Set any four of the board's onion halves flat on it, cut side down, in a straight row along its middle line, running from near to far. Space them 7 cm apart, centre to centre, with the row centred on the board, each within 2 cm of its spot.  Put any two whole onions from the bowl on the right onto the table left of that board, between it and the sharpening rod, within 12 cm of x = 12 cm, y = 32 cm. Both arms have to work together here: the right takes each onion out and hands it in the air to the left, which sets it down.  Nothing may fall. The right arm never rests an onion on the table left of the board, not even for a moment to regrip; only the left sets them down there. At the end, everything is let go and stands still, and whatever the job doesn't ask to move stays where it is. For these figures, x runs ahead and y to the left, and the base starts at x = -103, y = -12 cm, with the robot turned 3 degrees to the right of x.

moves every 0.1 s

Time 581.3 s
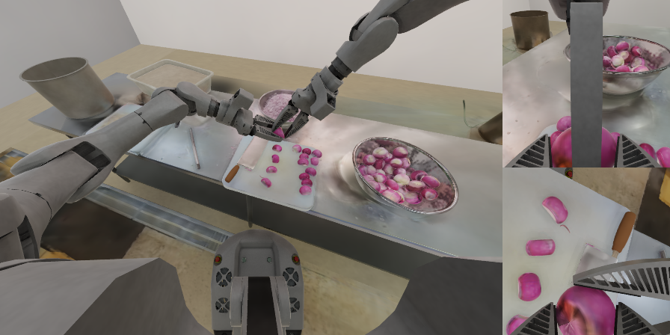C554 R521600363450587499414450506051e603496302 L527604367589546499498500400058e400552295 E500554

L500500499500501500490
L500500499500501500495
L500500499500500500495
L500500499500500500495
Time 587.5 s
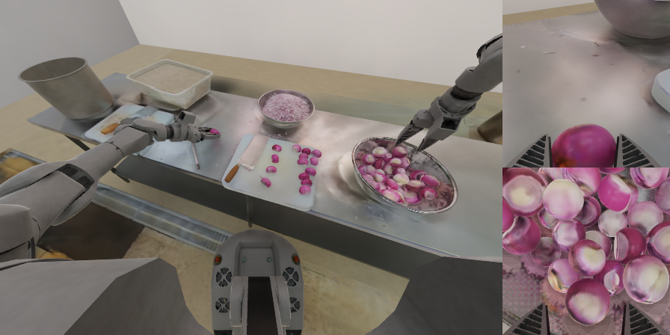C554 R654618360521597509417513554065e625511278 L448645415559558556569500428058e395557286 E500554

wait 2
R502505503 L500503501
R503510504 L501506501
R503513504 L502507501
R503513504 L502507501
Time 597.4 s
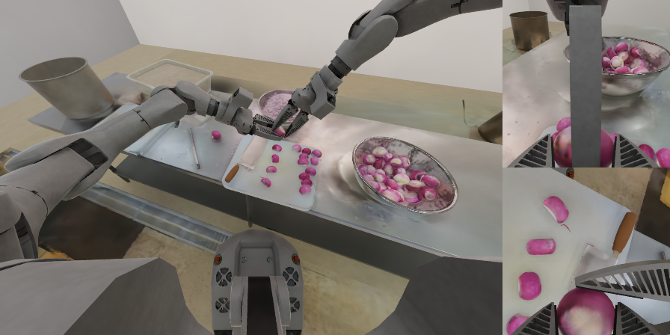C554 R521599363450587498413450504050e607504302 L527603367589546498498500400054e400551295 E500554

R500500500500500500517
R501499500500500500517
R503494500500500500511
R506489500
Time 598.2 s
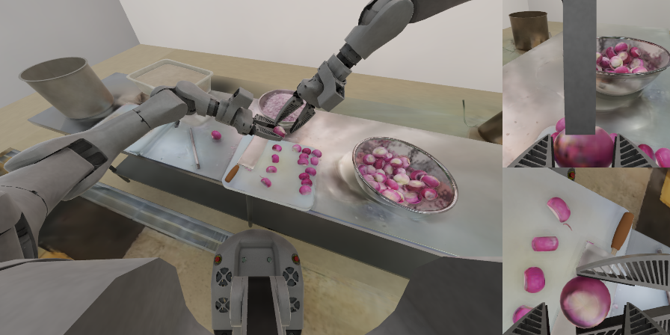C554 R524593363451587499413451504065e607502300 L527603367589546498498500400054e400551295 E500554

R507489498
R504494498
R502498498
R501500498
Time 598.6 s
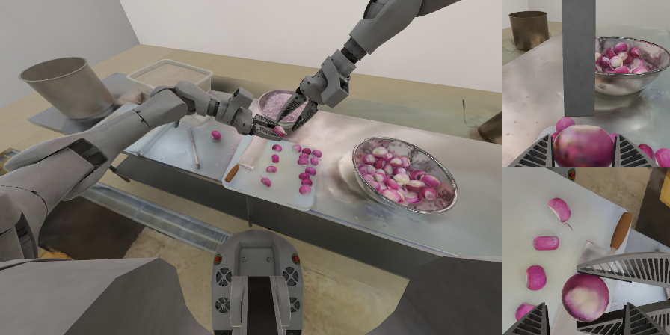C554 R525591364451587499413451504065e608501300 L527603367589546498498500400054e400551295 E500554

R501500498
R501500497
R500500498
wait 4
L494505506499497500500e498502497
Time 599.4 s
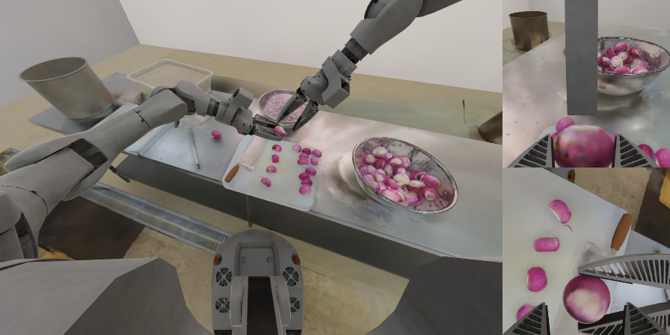C554 R526591363451587499413451504065e608501300 L527603367589546499499500400054e399551294 E500554

L475518522498488499500e490506486
L446538539497478500500e480509473
L417557547496470502500e474509461
L393568544495466505500e472505455
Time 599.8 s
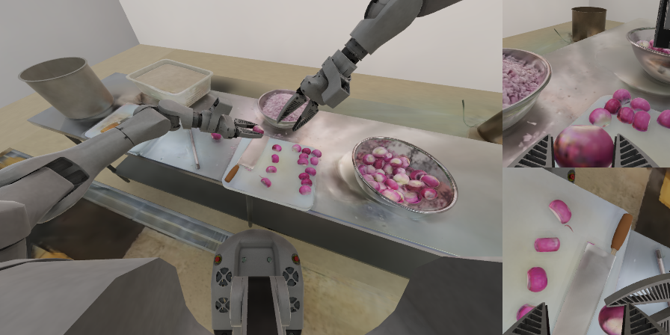C554 R526591363451587499413451504065e608501300 L501618385584547528533497406054e392553284 E500554

L379572533495466508500e473499455
L379565519496469509500e477493459
L398550507498476509500e483491468
L434531500499486507500e490493481
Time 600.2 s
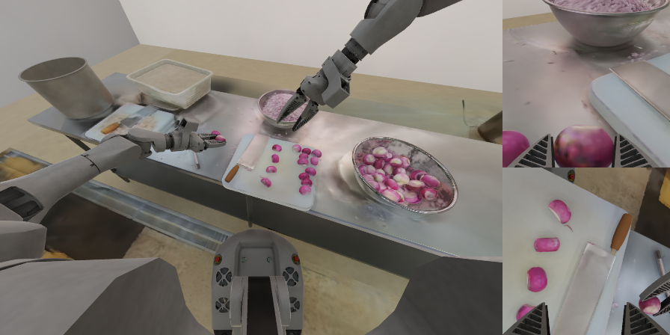C554 R526591363450587499413451504065e608501300 L456640394561557555567499426054e383551270 E500554

L474513497499495503500e496497492
L495502499
hold
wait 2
L501505500
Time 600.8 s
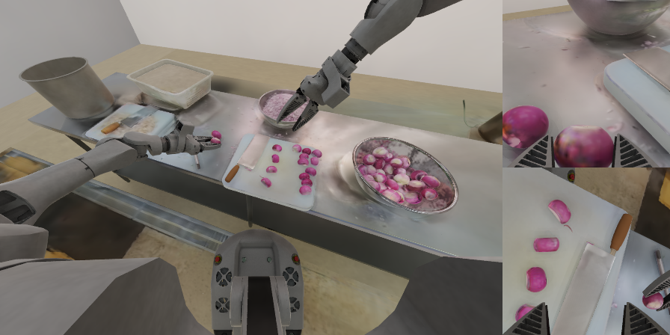C554 R526591363450587499413451504065e608501300 L452642394558558556570500428054e383551268 E500554

L501511501
L502515500
L503514501
L503513501
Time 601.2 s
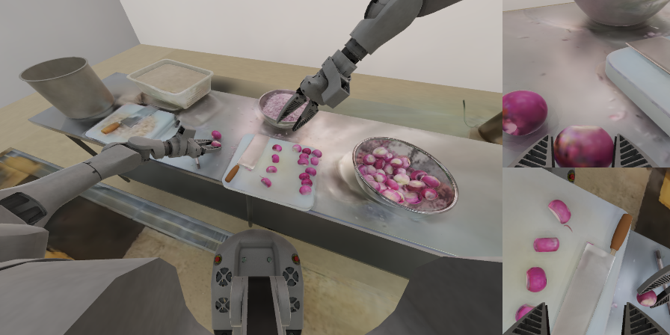C554 R526591363450587499413451504065e608501300 L452648394558559556570499428054e384554269 E500554

L503509501
L503505501
L502503501
L502502501501501500522
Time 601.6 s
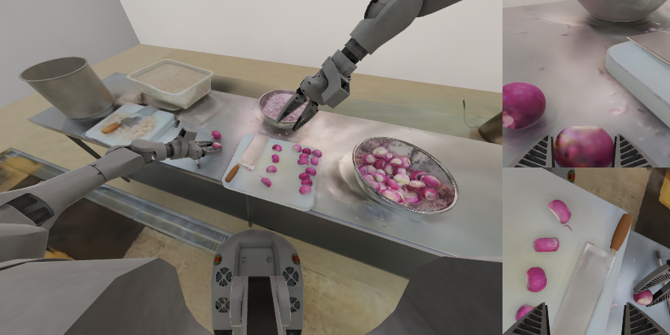C554 R526591363450587499413451504065e608501300 L452651394558558556570499428058e385556270 E500554

L502500501501501500522
L502499500501501500513
hold
hold
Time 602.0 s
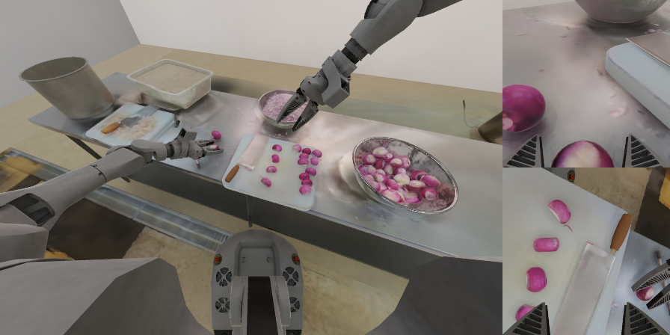C554 R526591363450587499413451504065e608501300 L452650394559558556569500428074e385556270 E500554

hold
hold
L500494500
L499488499
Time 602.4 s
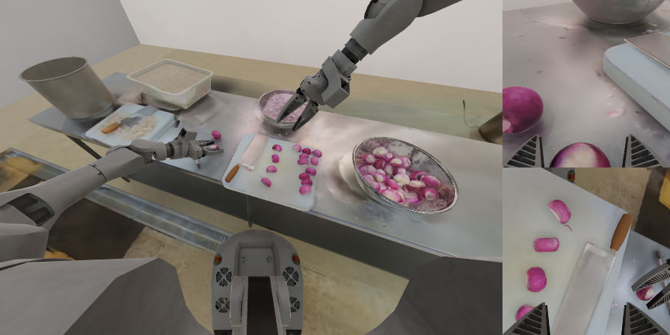C554 R526591363450587499413451504065e608501300 L453649394559558556569500427074e385555270 E500554

L497485499
L496487498
L496487497
L496489497
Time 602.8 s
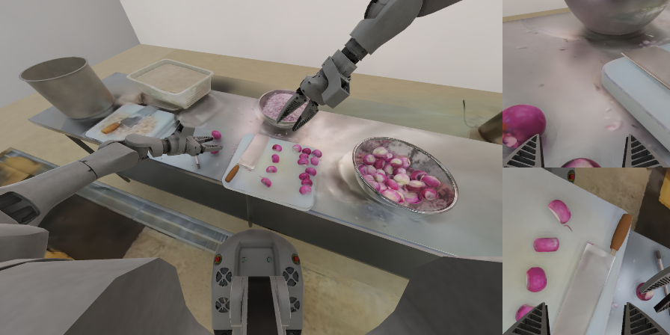C554 R526591363450587499413451504065e608501300 L452643394560557556569500427074e383551268 E500554

L495490498
L496489498
L496487498
L496487497
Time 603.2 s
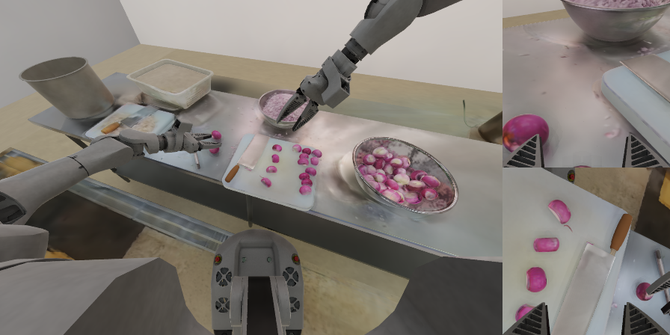C554 R526591363450587499413451504065e608501300 L452637393560557556569500427074e381548267 E500554

L495487497
L496490498
L497496498
L498500499e500503496
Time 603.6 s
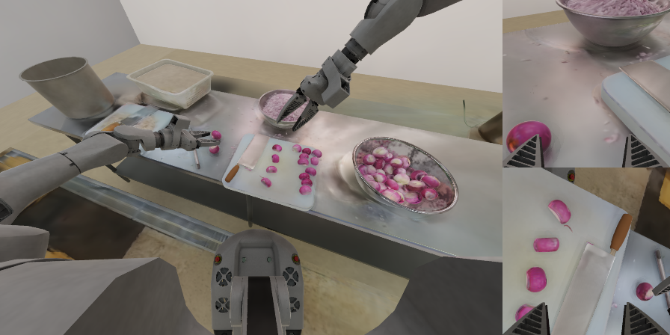C554 R526591363450587499413451504065e608501300 L451634393559557556569500427074e380545266 E500554

L498501499e500504497
L500506496
L499504498
L499503498
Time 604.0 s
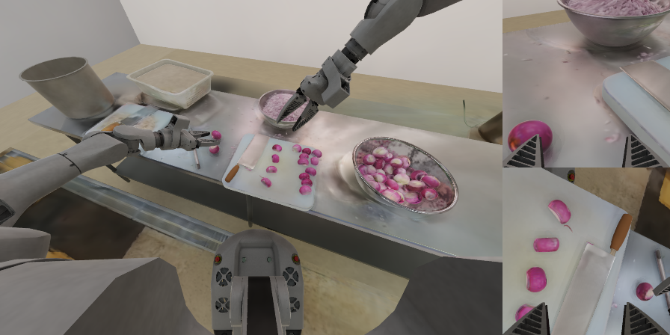C554 R526591363450587498413451504065e608501300 L451634393559557556569500428074e380546265 E500554

hold
hold
hold
hold
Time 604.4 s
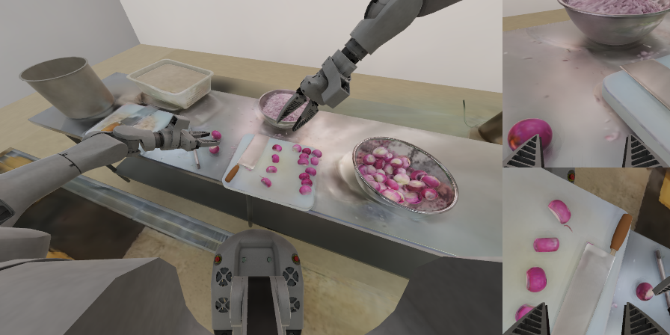C554 R526591363450587498413451504065e608501300 L450634392559558556569500428074e380546265 E500554

hold
hold
hold
hold
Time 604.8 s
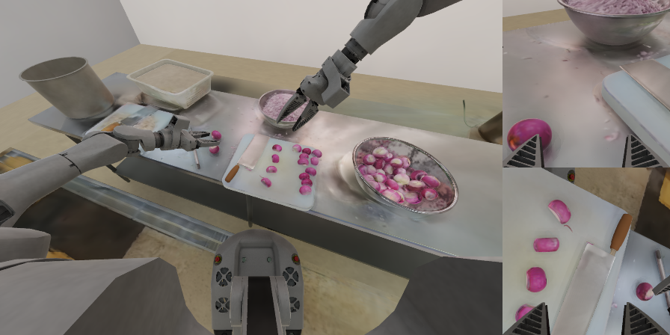C554 R526591363450587498413451504065e608501300 L451634392559558556569500428074e380546265 E500554

hold
hold
hold
hold
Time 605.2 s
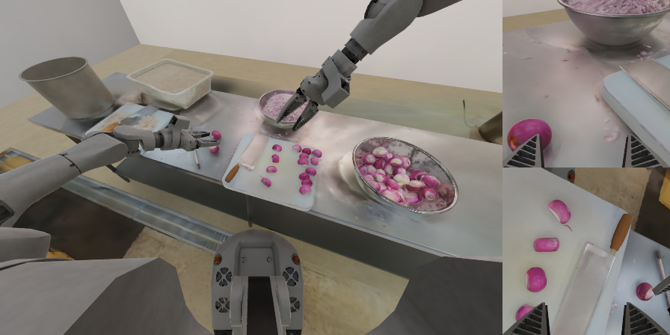C554 R526591363450587498413451504065e608501300 L451634392559558556569500428074e380546265 E500554

hold
hold
hold
hold
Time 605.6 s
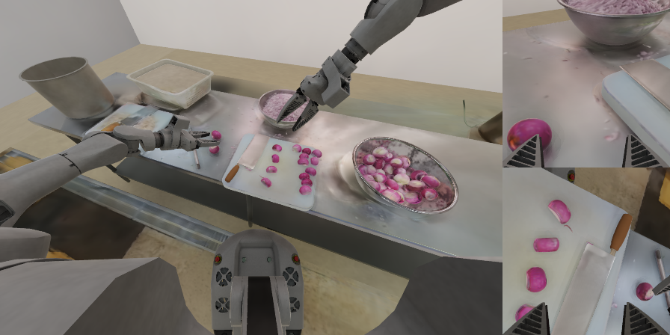C554 R526591363450587498413451504065e608501300 L451634392559558556569500428074e380546265 E500554

done
